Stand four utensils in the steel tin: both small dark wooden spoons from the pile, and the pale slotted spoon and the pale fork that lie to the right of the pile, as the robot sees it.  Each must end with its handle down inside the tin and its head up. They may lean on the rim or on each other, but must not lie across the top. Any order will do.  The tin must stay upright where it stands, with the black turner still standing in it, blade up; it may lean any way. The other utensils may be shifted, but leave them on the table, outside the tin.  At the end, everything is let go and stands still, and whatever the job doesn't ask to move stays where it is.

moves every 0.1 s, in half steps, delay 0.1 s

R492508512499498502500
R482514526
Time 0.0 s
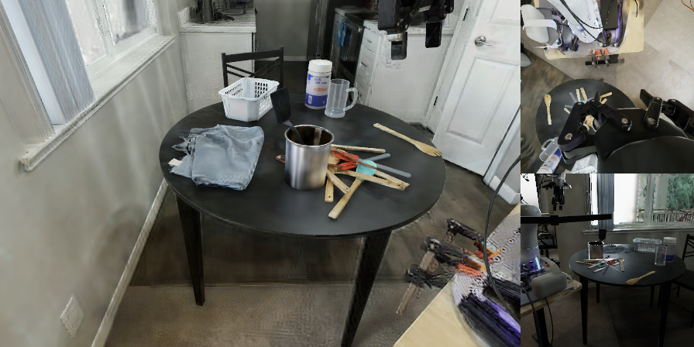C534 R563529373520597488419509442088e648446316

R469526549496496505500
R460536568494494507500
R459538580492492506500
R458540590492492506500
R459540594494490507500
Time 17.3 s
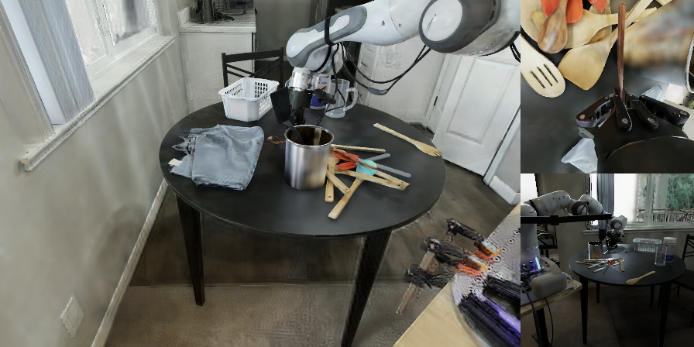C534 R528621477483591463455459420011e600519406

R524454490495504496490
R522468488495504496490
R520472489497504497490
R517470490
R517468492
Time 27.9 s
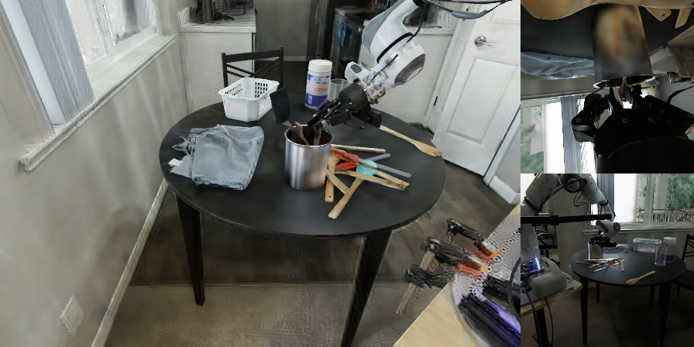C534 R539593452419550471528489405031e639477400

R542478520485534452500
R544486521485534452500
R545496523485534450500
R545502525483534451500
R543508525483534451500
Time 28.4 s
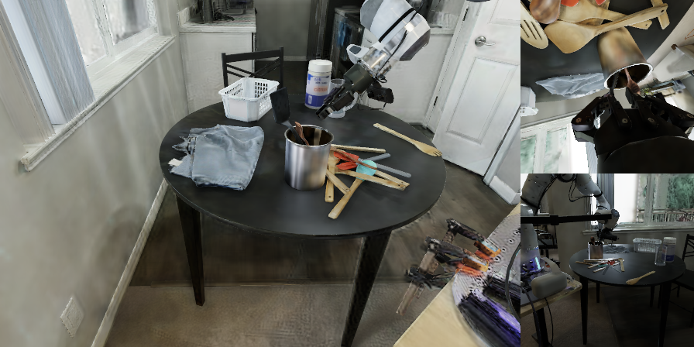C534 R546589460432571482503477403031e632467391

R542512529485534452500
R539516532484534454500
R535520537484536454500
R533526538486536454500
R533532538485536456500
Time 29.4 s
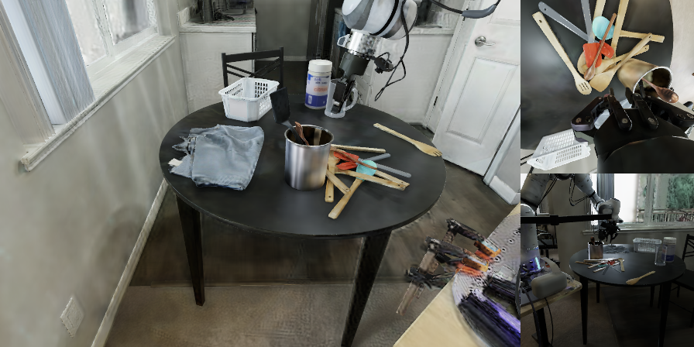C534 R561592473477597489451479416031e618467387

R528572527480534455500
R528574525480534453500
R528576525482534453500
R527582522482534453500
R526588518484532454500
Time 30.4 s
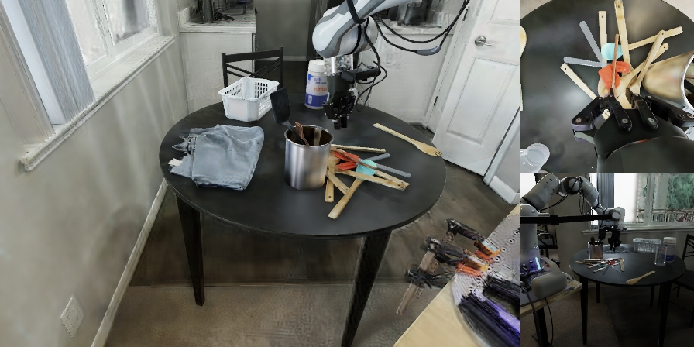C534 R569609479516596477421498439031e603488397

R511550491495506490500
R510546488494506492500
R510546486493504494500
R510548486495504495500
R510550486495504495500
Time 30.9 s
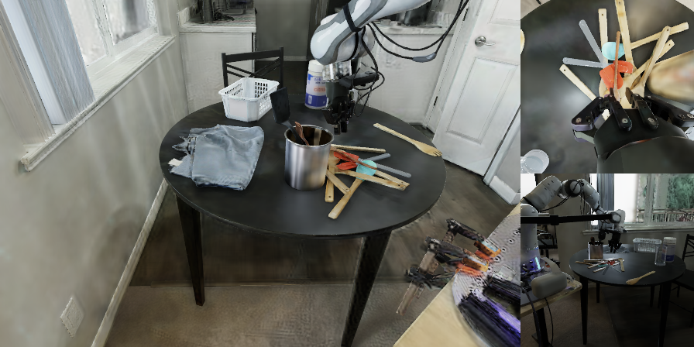C534 R570613480517596476420500440031e602491399

R508546488495504495500
R507542490495504495500
R507538491497504495500
R506534493497504495500
R506534493497504497500
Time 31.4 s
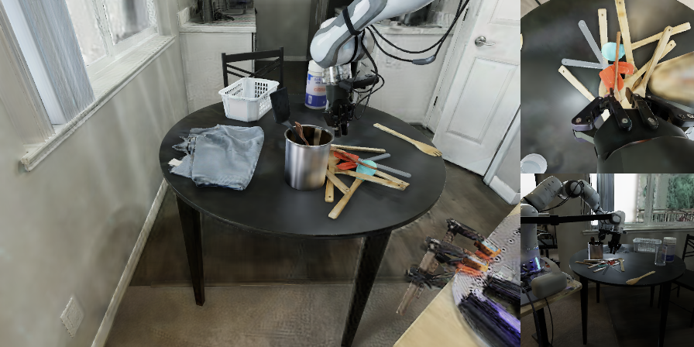C534 R571615479518595476420500440031e602492399

R507534491497504497500
R504532493
R503522497
R500510500
hold
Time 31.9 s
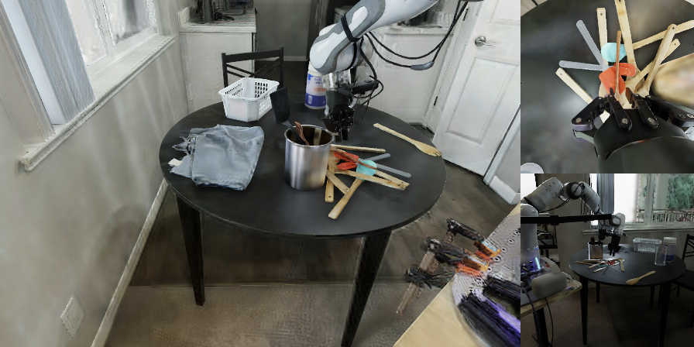C534 R572620478519595474419501441031e601495400

R498494501
R498494499
R501496498
R501498496
R502498494
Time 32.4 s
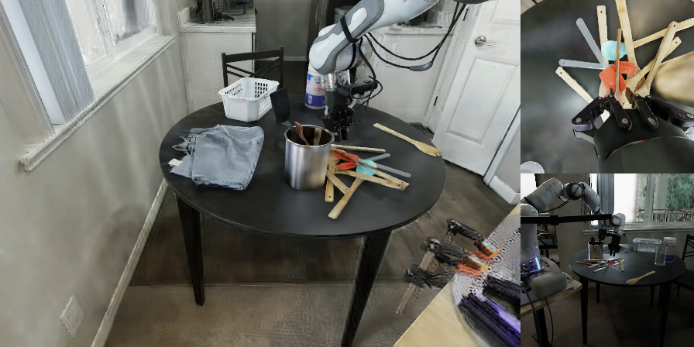C534 R571620479519595475419501442031e601496400

R502498494
R500498494
R502498494
R502496494
R501496496
R501496496
R502510492
R503524490
R504542487
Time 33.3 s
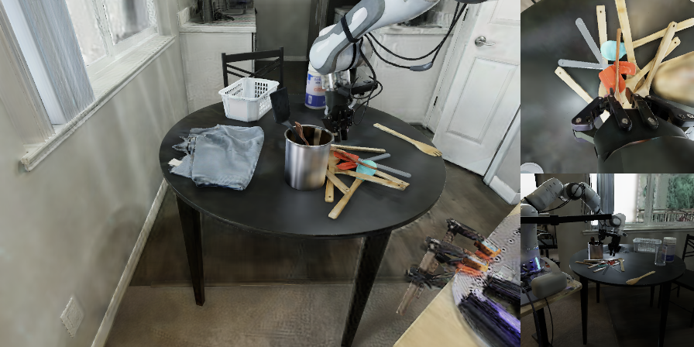C534 R571620478519595474419500442031e601496400

R506558487
R504560495
R502556499
R501544504
R498534506
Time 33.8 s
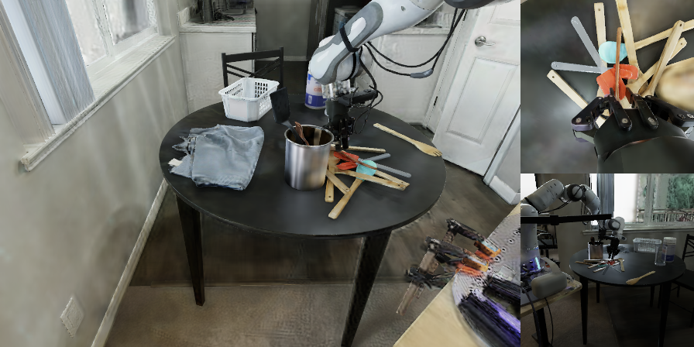C534 R572627475520594472419500441031e601498401

R498526508
R498522508
R498520508
R497520510
R497520510504500501490
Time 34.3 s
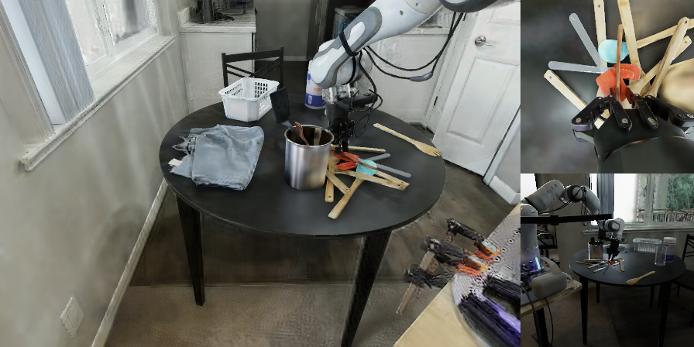C534 R573629475520594472419500441031e601499401

R497520510504500501490
R497520510504500501484
R497518510504500501492
R497518512504500501481
R497514510504500501488
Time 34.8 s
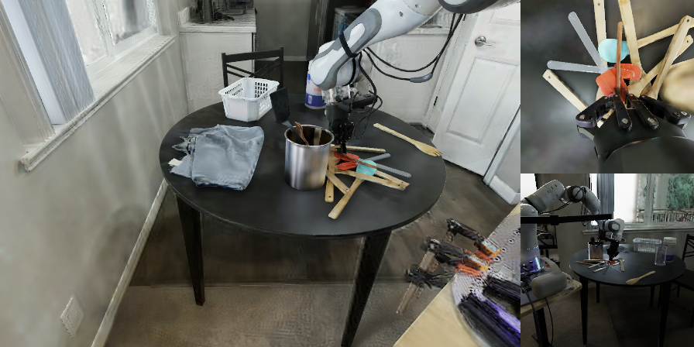C534 R573630475520594473419500441012e601500401

R498510508502500501490
R498504506502500501491
R499502504502500501491
R499502504
hold
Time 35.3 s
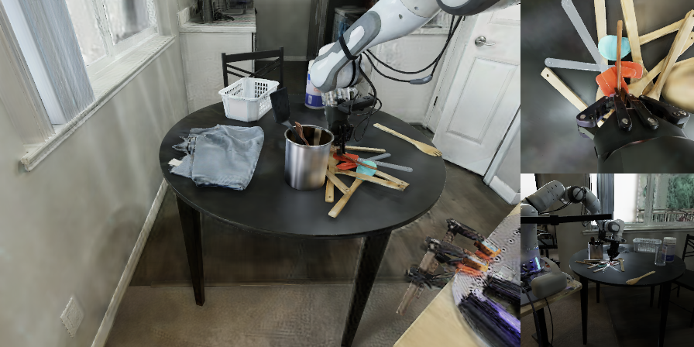C534 R572631475519595474419500441010e601500402

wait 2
R499494502
R499486502
R497458503
R496430505
R494392507
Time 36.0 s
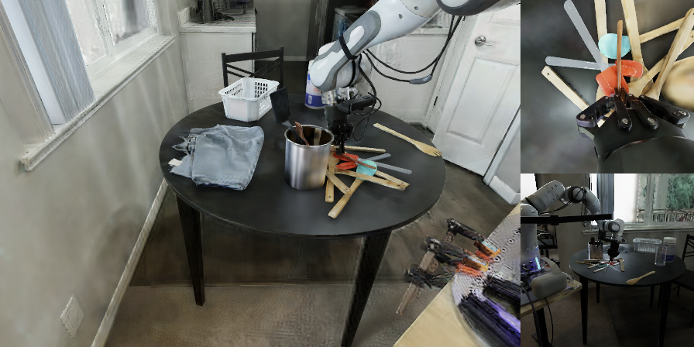C534 R571630477518595476419500441010e601499401

R495362505
R498366499
R501382496495500496491
R507422490495500495491
R510456486495500495491
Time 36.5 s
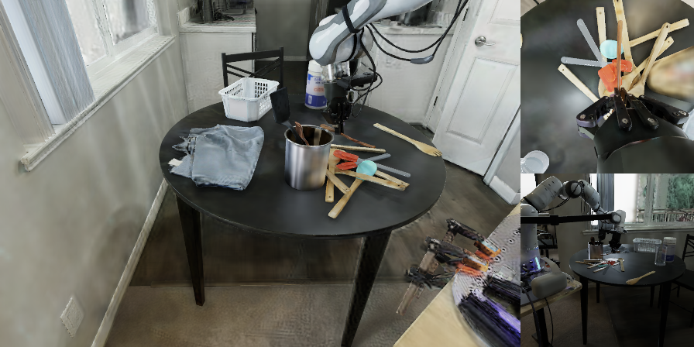C534 R569612480517596476419500441010e602492399

R511478482495500495491
R511484482495500495491
R511484484495500495491
R511484484495498495491
R508484488
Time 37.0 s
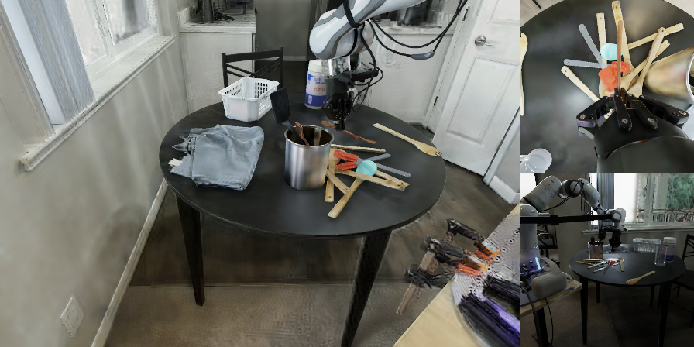C534 R569610480518595475419500442010e602491399

R505486491
R502488494
R501492496
R501496496
hold
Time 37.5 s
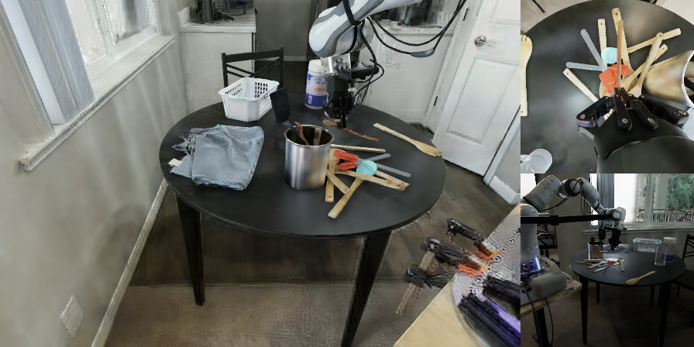C534 R570608479520595474419501441010e602490398

R503502497
R503504497
hold
hold
hold
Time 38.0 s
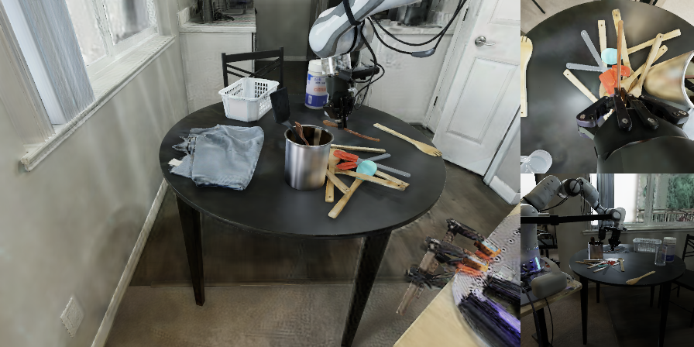C534 R570608478520594474419501441010e602490398

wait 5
R497492503502496507491
R495482503505494512491
R493458502507486521491
R492438498508480529491
R490418491510476538491
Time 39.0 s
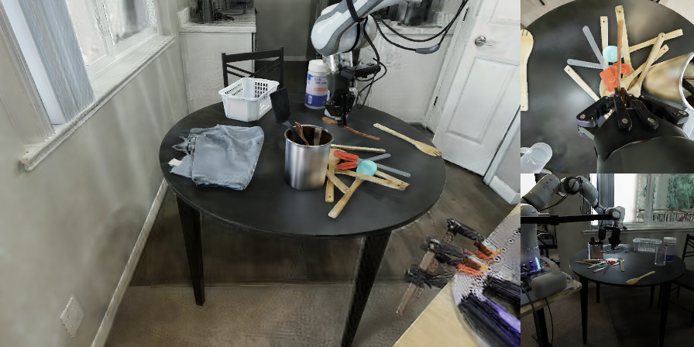C534 R570606480517596478422500437010e604486396

R486408484510474545491
R484404477511472549491
R481404472511472549491
R480408469513472548491
R476410468513470548491
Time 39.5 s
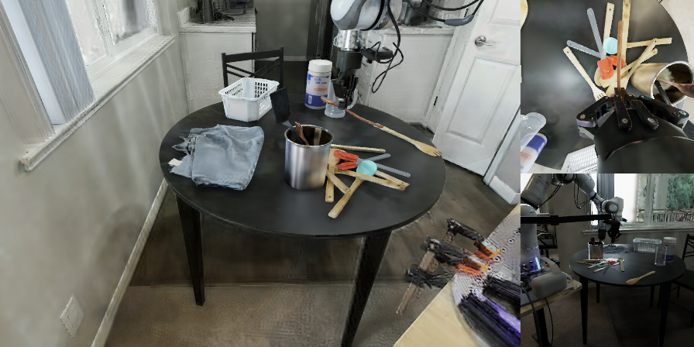C534 R567590480496599488437488423010e613471389

R472412467513470548491
R470412468513470548491
R467412470514470546491
R465414471516470546491
R461416470516470546491
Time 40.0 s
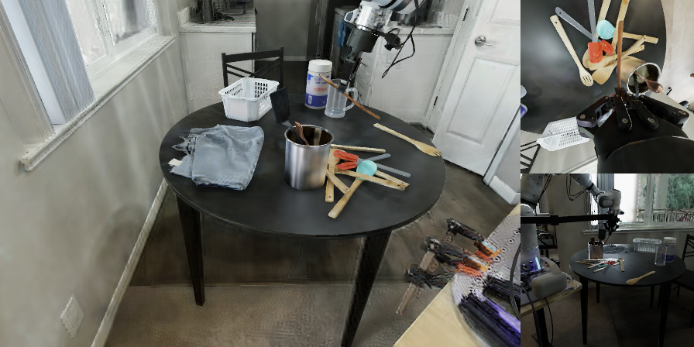C534 R562574474471595493458480411010e622459379

R457418469518472547491
R453420468518472547491
R451422467518472547491
R445426466518472547491
R442430463516470546491
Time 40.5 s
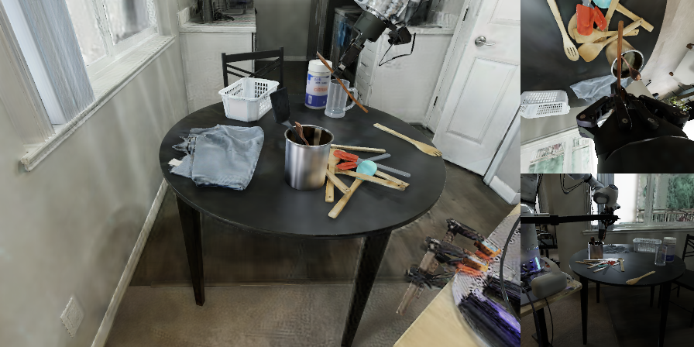C534 R554561467447585494482481403010e627454371

R437436457516468546491
R434440456515468548491
R430450455515470548491
R428460454515470548491
R430476455515470548491
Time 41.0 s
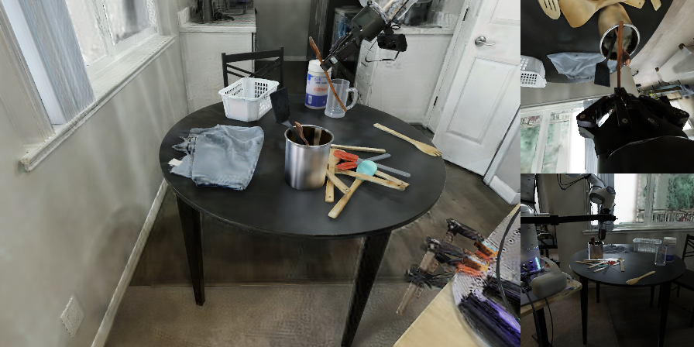C534 R542553458429569489505489401010e628452368

R431488457517470551491
R442514471513472548491
R450534486513476543491
R467556505507484533491
R480566519505490526491
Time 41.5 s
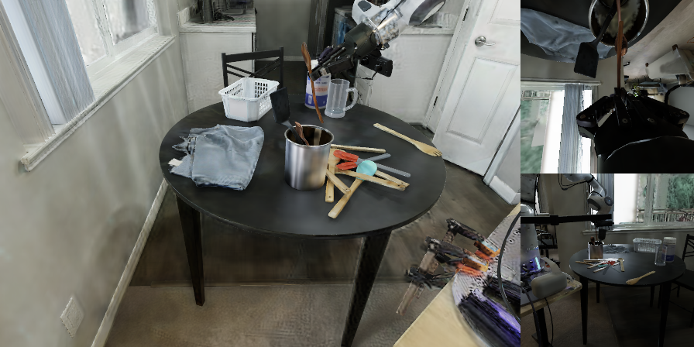C534 R533558447418554480525502403010e627454371

R484546527502496521491
R488544534501498519491
R488546540501502517491
R485536544502502515491
R489548547502504515491
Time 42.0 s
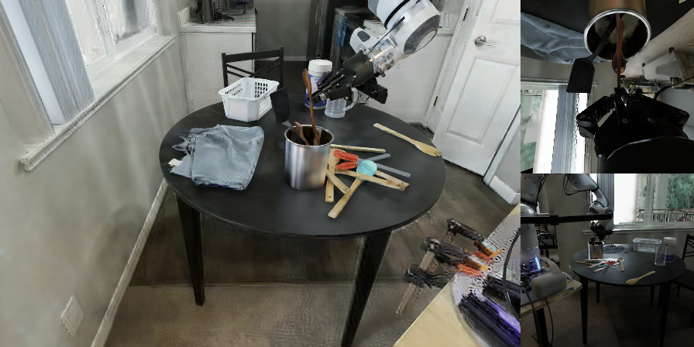C534 R535573444417550476529503404010e627460381

R490558551502504513491
R490552551502506513491
R490552551502506513491
R490546551503506511491
R490540551503506511491
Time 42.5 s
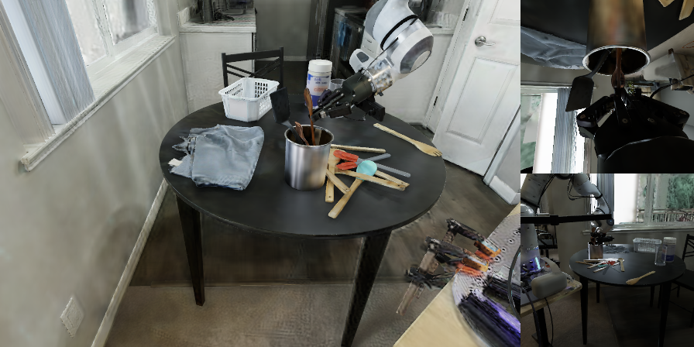C534 R536585445416549475530503405010e627465388

R488526551503506511491
R486520550503506511491
R486516550503506511491
R486514548504506509491
R487512546502506509491
